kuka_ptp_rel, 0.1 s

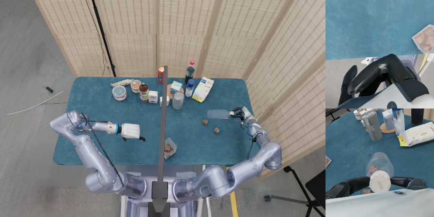R joints 27 -61 34 -64 -55 -2 36, 493 -447 153, 32 81 -49, 82 -50 -30, 32, tips -10 97 112, -24 125 139, -27 79 86, -39 82 70, -56 79 65. L joints -70 -53 24 -91 127 71 -16, 272 163 187, -24 -4 -97, -1 -100 5, 96, tips 14 75 133, 26 159 138, 30 80 88, 41 82 68, 57 79 64. Camera -136 0 1289, 50 0 -87, 4 -100 2

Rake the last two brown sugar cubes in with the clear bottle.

R: PTP_REL {A1 4.65, A2 2.16, A3 -7.72, A4 -0.69, A5 1.18, A6 2.77, A7 1.30}
R: GRIP(0.0)
L: GRIP(101.0)
